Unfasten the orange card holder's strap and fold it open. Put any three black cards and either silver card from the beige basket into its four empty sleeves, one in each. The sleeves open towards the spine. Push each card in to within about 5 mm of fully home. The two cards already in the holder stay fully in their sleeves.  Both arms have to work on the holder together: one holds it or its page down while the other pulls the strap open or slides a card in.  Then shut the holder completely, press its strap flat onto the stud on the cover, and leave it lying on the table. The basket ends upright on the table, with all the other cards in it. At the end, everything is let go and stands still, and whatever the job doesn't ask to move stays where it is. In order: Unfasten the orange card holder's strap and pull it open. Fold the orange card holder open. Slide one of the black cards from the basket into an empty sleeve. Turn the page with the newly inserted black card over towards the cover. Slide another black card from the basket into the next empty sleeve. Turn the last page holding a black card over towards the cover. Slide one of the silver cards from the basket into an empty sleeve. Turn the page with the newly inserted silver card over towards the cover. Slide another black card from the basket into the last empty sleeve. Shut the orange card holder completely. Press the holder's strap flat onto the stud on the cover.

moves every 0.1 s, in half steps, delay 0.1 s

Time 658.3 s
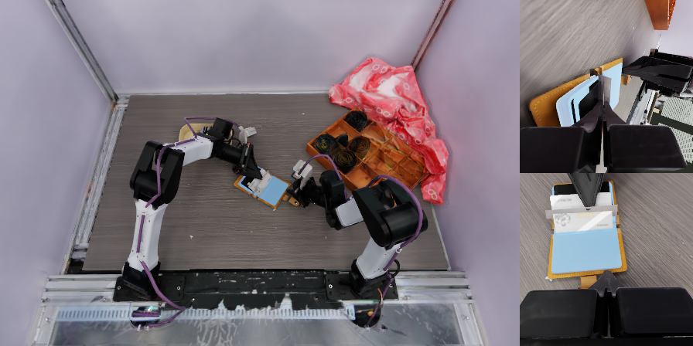C561 R517738366426538556560500580000 L497735375588547491544414475000

L501504502
L500504500
L500506500
L500504500
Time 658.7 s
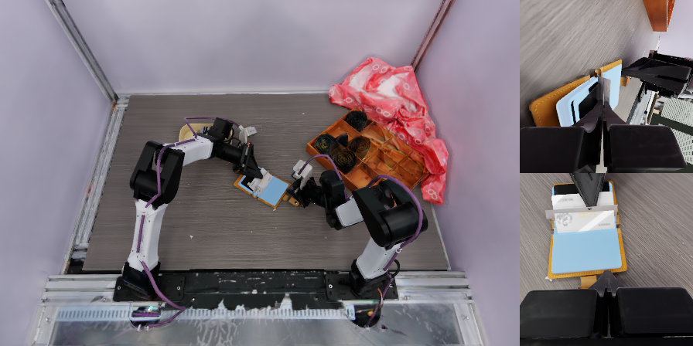C561 R517738366426538556560500580000 L497735376588547491544414475001

L500504500
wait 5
L501504497
L502504496
L504504495
L504506495
L504504495
L504504495
L504504495
